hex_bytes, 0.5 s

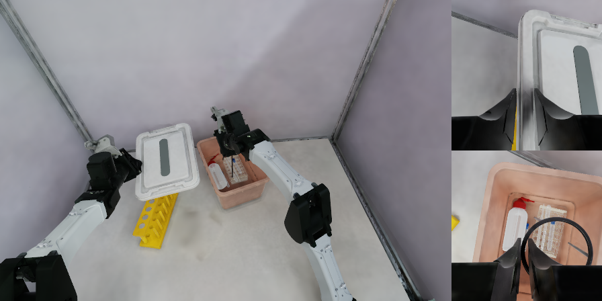R -33 661 623, -41 62 67, 86 1 51, 9. L -343 638 544, -5 32 95, 91 -37 17, 23. Camera 853, -3 73 68, 100 3 0

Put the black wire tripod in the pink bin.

6A083D9027CF7DD823FFF7FB7FD7FF8037F8803FFF
